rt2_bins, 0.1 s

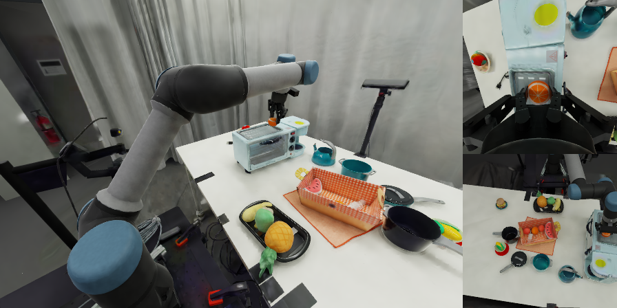R 800 258 270, 6 25 -97, -21 -94 -26, 44. Camera 105 -327 558, 49 73 -48, 80 -60 -10

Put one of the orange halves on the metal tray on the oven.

0 127 137 128 128 128 127 241
